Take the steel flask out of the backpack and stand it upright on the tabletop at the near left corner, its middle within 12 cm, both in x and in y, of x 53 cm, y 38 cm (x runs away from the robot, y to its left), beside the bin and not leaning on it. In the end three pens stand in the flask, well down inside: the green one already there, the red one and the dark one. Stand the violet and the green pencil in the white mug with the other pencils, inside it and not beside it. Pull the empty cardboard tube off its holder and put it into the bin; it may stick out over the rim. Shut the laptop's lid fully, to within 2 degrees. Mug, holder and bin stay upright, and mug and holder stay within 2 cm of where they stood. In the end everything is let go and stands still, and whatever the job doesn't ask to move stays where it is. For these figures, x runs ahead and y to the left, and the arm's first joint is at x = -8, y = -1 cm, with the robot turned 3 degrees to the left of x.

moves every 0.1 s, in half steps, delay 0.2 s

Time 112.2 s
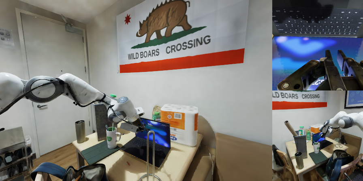C507 R511605458534582547417502556018e402510367

R548388603528500485500
R555408607528500485500
R551452593523500486500
R545486579518500489500
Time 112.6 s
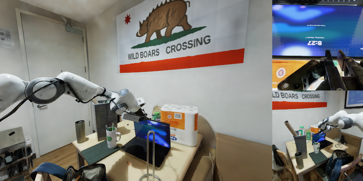C507 R517585472539573556417501556018e403513368

R535516555513502491500
R526528539510500495500
R520520525508500496500
R514510517506500495500
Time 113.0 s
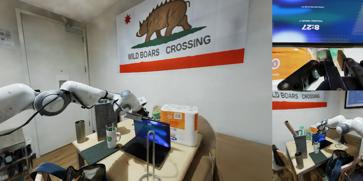C507 R521584481542568561418500557018e406525370

R507500511
R504492508
R503488505
R503486503
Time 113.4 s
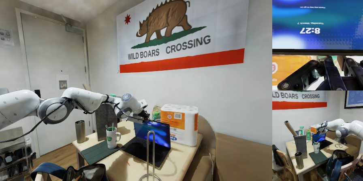C507 R523589483543566562417501556018e407534371

R501486503
R501486503
R501486503
R501486503
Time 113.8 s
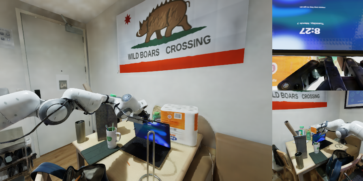C507 R523589483543566562417501556018e407535371

R501486503
R500490500
R500492500
R500496500
R498496499
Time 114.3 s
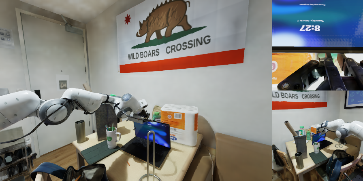C507 R524588484543565563418500557018e408535371

R498496499
hold
hold
hold
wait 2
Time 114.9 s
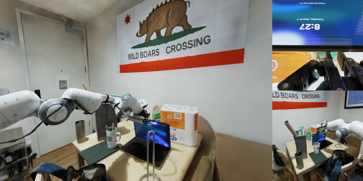C507 R524587484543564563418500557018e408535371

R499502497
R499504497
R499504497
hold
hold
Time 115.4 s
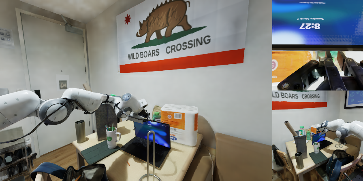C507 R524587484543564563418500557018e408534371

hold
hold
hold
hold
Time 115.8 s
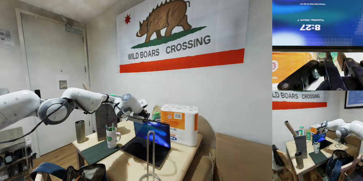C507 R524588484543565563418500557018e407534371

hold
R499504497
R497508495
R490516486497500501500
R484522478497500503500
R473526460489498509500
R459532443483498516500
R449540428478498518500
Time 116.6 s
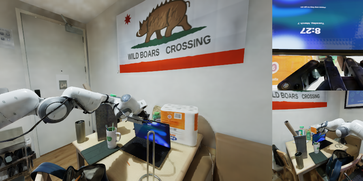C507 R523589482544565562418501557018e407531371

R442548417473498521500
R437556412472498523500
R436560409472498523500
R440564410473500521500
